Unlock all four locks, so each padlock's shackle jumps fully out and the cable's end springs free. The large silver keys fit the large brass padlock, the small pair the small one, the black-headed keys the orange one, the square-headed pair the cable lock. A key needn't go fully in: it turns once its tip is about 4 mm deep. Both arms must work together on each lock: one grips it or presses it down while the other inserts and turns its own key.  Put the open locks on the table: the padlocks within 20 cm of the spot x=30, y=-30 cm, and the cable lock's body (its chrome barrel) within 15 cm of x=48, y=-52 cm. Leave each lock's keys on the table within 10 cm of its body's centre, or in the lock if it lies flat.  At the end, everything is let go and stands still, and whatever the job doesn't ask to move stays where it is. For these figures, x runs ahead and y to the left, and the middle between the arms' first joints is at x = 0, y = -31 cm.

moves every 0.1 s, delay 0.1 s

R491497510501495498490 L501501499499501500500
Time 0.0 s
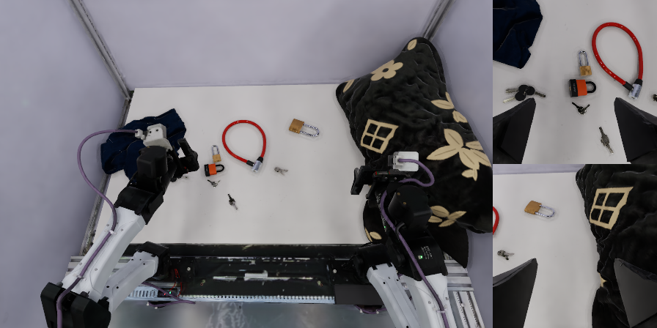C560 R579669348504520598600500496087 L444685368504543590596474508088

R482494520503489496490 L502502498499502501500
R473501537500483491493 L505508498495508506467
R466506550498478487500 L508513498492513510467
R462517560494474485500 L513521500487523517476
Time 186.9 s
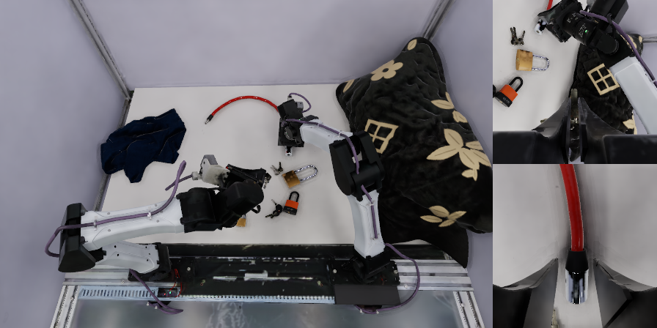C560 R532734411500584554600504494041 L504671347522540589541413529008

R512497500501503494500 L512495496499506496492
R508492501501502496500 L524496496498515494492
R506490500 L535497497497525492492
R505484498499500498500 L536511506497535498492
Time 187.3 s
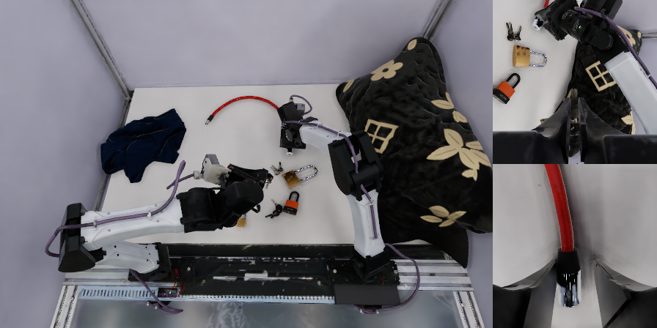C560 R535735411506584554600500491041 L507671346528540587540413527008

R505479496 L532525514497541504492
R505468495498500498500 L523542524497543514492
R504457495498500498500 L520552527496544520492
R504441495498500498500 L514558531496543526492
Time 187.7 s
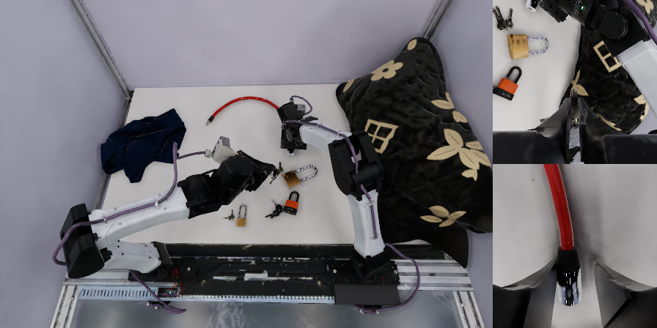C560 R536735409508585552599497490041 L511680355546549574552418522008

R503428497 L509555534496541528492
R510419501503501501500 L507543538499540528492
R518417504506503502500 L503541539500539530492
R538434504508507503500 L498542536499540533492
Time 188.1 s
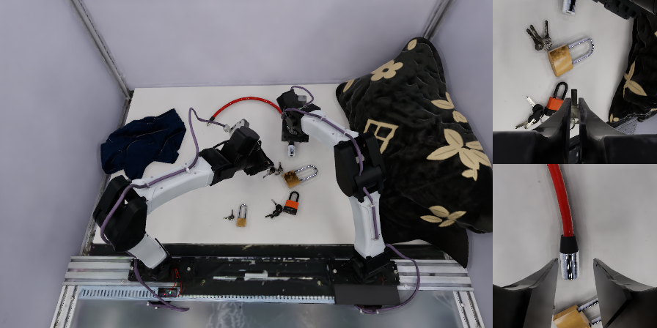C560 R536721409509586550599496490041 L512699371547569555579440508008

R556452503508511503500 L492544534498540537492
R574471494504515501500 L494528538502540537492
R580483487501516500500 L496512542506540535492
R563477487500513500500 L506505551514537528492
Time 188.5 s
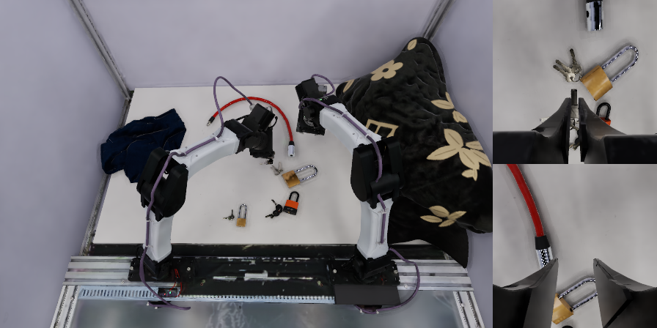C560 R552711409514585551598497478041 L514711386536584541593470479008

R547466490502510500500 L513507558520534523492
R524463499505505501500 L513519548518526516492
R511465503507502501500 L513528539514520511492
R503470506507500501500 L508528521508513505492
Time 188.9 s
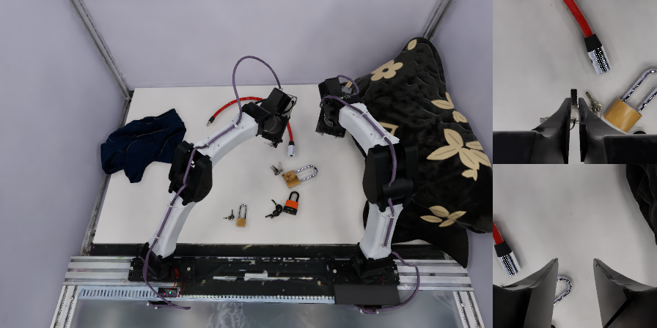C560 R566709406520586547595495468041 L520714403531583545586495449008

R503473506506500501500 L507518514505508500492
R503473506506500501500 L504507508503505497492
R503473506506500501500 L501507503501503498492
R503475505506500501500 L499508501
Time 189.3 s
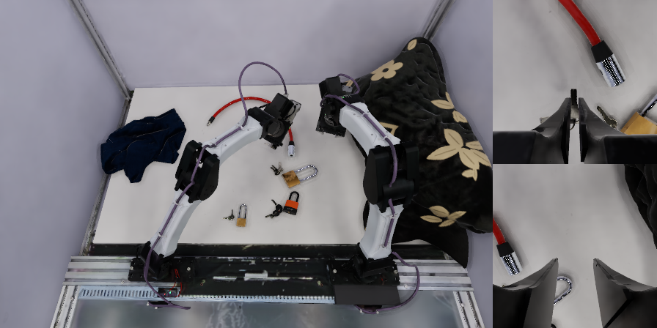C560 R566708406520586548595496468041 L521721405530584546583501444008

R503476504506500501500 L499505501
R503477504505500501500 L500502503500502498492
R503482503504500501500 L500502502500502498492
R503490502 L500502502500502498492
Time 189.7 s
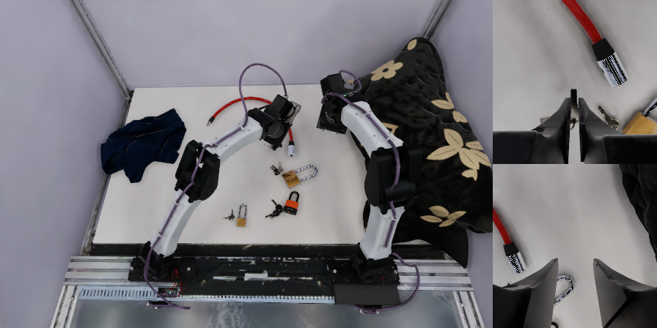C560 R566703407519584551595498468041 L521722405530584545582501443008

R502500499 L500502502500502498492
R500506498 L501501502
R499507498 L501499502
R499506499 L502498502
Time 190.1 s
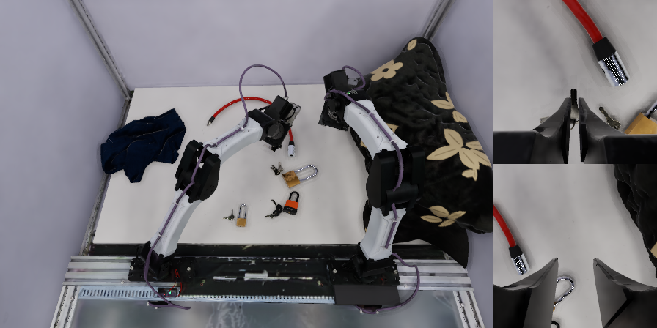C560 R566701408519582553594499467041 L521723405530584545582502443008

R499506499 L501498501
R499506499
R499506499
R499506499
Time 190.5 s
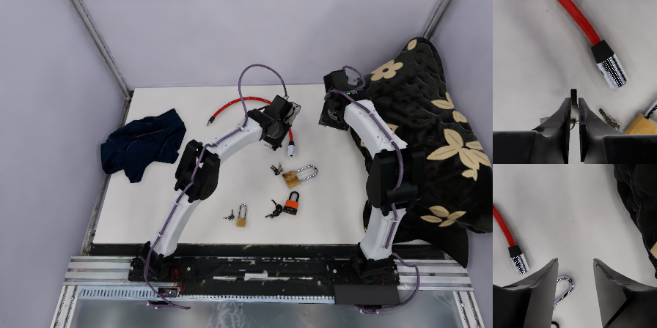C560 R567701408519582553595499467041 L521723406531584545581501442008

R499506499
R499506499
R499505499
R499505499 L501501501
R500505499 L503503502
R500505499 L507507505
R500505499 L510511508
R500504500 L514516511
